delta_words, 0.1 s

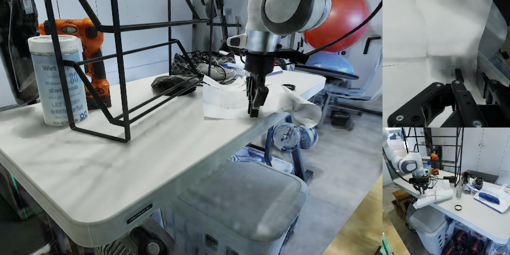R 178 261 680, -1 100 1, 3 1 -100, 24. Camera 280, 0 42 91, 100 -1 0

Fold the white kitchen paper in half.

R right 3 down 2 near 2 tipaway 0 close 24
